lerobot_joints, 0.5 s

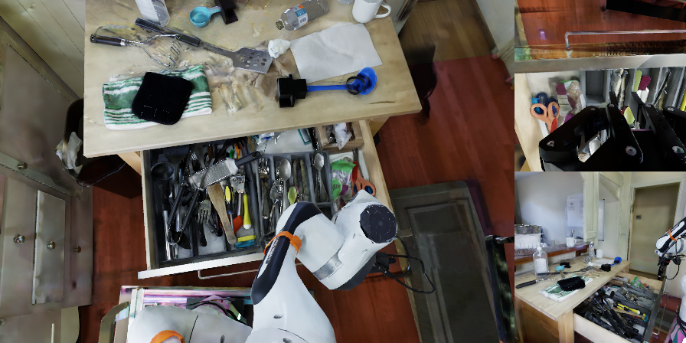R joints -10 -21 -47 -154 -16 140 -51, 246 -323 24, 9 2 -100, -12 99 1, 23. Camera 123 -124 933, 31 0 -95, 2 -100 0
{"j1.pos": -10.3, "j2.pos": -21.4, "j3.pos": -47.0, "j4.pos": -154.1, "j5.pos": -16.2, "j6.pos": 140.4, "j7.pos": -50.6, "grip.pos": 26}

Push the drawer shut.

{"j1.pos": -17.5, "j2.pos": -28.5, "j3.pos": -52.9, "j4.pos": -157.2, "j5.pos": -20.7, "j6.pos": 139.4, "j7.pos": -60.8, "grip.pos": 26}
